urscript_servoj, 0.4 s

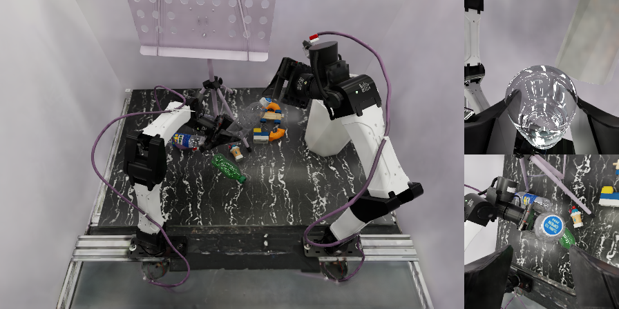R joints 27 93 124 -65 -8 37, 334 -86 414, 69 48 -54, 14 -82 -55, 66. L joints -19 116 97 -67 63 -109, 337 22 217, -25 -86 -45, 96 -16 -23, 53. Camera -182 25 950, 51 2 -86, 0 -100 -2
servoj([0.4649, 1.6211, 2.1689, -1.1258, -0.1321, 0.6482]) # right
rq_move(73) # right
servoj([-0.3357, 2.0232, 1.6938, -1.1750, 1.1033, -1.9044]) # left
rq_move(109) # left

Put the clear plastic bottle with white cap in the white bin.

servoj([0.4654, 1.6273, 2.1623, -1.1256, -0.1394, 0.6456]) # right
rq_move(72) # right
servoj([-0.3357, 2.0316, 1.7046, -1.1750, 1.1151, -1.9043]) # left
rq_move(222) # left
